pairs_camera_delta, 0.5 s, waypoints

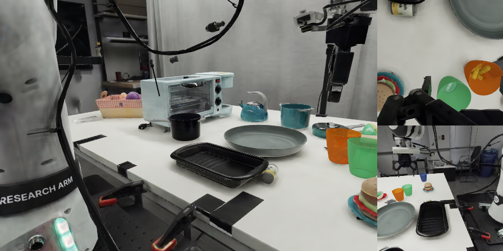R 326 -66 547, 2 92 40, 44 -37 82, 88. Camera 279, -4 -96 -26

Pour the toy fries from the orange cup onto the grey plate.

position x=+70 y=+55 z=+39 rotation rx=+10.8 ry=+31.9 rz=+23.0
